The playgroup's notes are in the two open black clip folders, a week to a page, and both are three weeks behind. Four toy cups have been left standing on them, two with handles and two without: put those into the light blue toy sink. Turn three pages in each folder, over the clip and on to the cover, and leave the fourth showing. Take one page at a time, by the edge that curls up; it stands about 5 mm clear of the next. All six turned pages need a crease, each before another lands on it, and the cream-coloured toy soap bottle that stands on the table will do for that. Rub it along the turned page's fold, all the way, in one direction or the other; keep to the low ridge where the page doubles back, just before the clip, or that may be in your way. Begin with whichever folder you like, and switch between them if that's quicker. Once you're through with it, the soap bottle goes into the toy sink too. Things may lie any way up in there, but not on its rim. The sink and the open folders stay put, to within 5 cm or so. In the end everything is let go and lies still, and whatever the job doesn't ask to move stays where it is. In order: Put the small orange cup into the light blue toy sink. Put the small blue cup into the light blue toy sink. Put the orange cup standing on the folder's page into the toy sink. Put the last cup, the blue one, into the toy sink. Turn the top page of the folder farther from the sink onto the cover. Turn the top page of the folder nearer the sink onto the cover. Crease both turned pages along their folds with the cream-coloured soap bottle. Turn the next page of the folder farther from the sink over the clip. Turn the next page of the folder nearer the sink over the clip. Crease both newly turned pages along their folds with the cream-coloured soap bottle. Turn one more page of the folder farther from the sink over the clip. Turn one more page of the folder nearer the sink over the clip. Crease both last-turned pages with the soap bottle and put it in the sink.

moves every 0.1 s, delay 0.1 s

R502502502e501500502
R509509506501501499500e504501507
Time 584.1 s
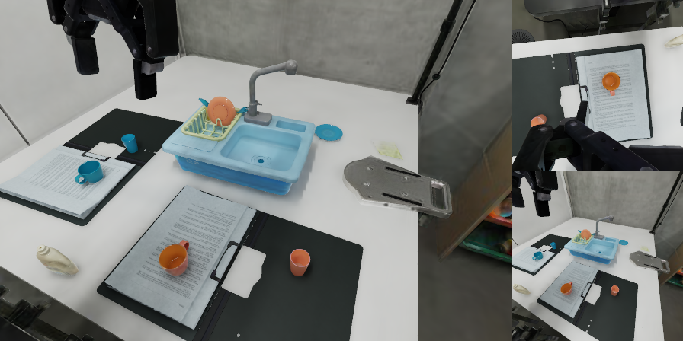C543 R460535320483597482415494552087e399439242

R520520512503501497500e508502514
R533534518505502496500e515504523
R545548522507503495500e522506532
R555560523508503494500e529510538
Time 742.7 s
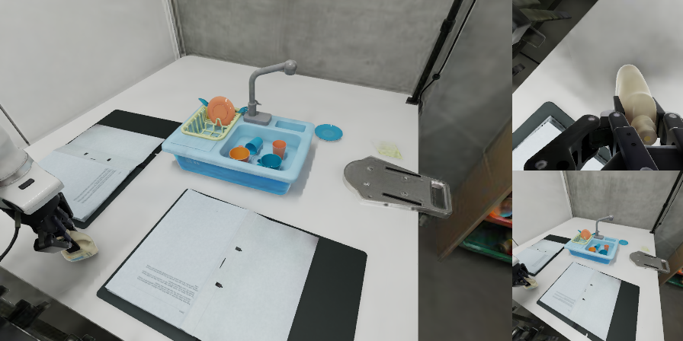C543 R402627330506600501464501593028e388460294

R502508515502499501531
R502507512501499500531
R502506508500499500523
R501504504500499500514
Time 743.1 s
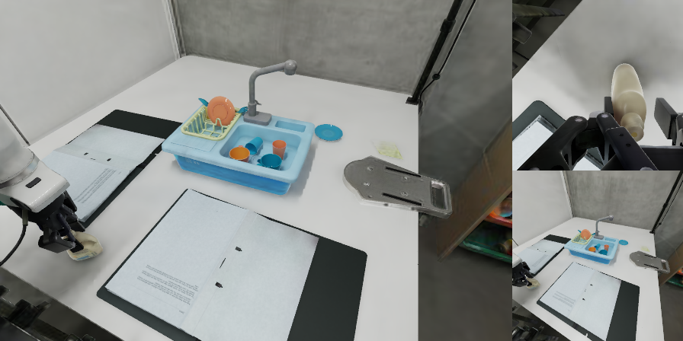C543 R402628334506600503464499593050e389462296

hold
hold
R500498499
R500497499
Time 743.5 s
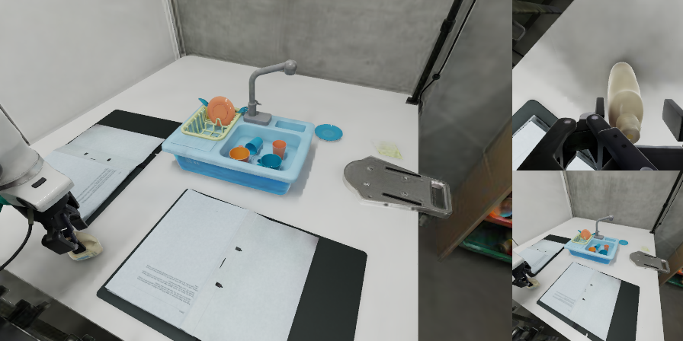C543 R402629335506600503463500593060e389463296

R500497499
R500497499
R500497499
R500497499
R500486499
R499475499
R500460498
R500448495
R498438492498500500468
R495432491498500500468
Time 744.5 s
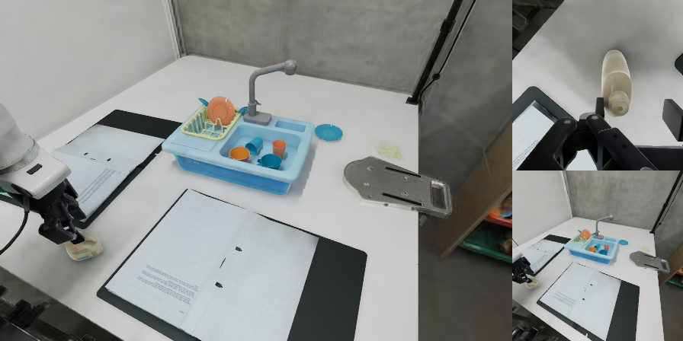C543 R404621337507600504464499593058e389457290

R492448489499500501471
R491466488499501501481
R492484487498501501491
R496495488
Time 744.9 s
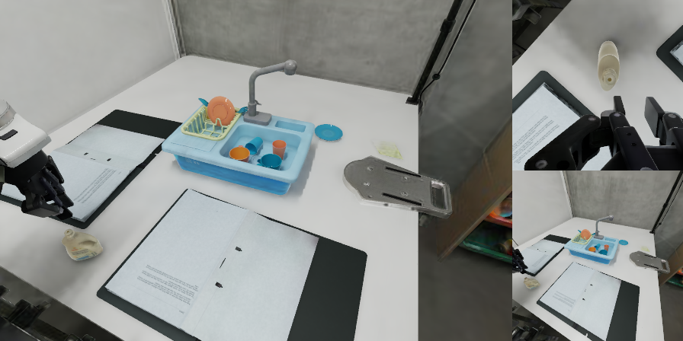C543 R403606337506600505463498593027e387448276

R498499491
R498499493
R498499495
R498498498
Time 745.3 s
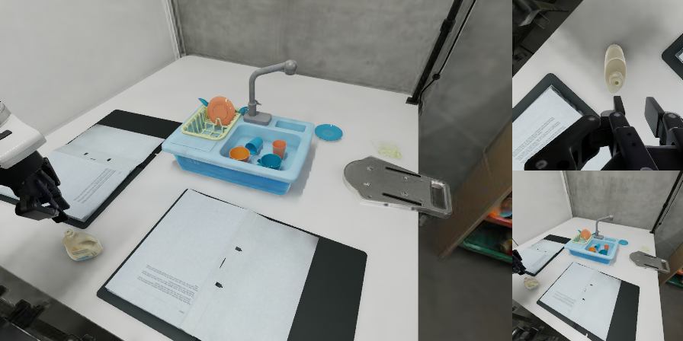C543 R402607335506600503463500593028e387447274

R498498499
R499498500
hold
hold
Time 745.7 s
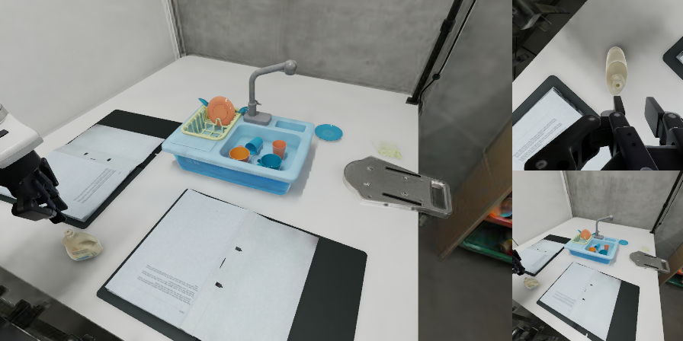C543 R402606334506600502464500593028e387446274

hold
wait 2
R499501503501501500500e499501502
R495504510502504500500e495504508
R489508522504508499500e488510517
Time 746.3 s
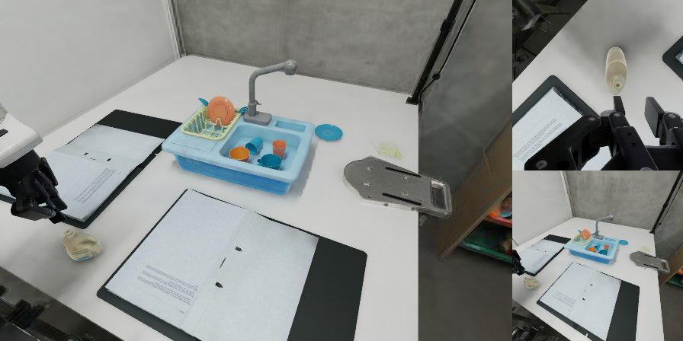C543 R402606334506600502464500593028e387446273

R479514536506513498500e479517527
R469522549509518498500e468526538
R459532556510521498500e458536549
R451542559511524498500e450545555
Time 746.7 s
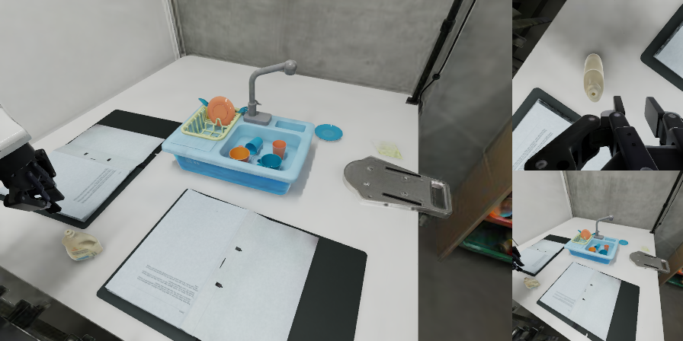C543 R394606344507599509479493598028e381450278

R445551558511525499500e445553556
R440557554511526500500e442560553
R437561547511526502500e442564548
R437562539511525503500e444565541
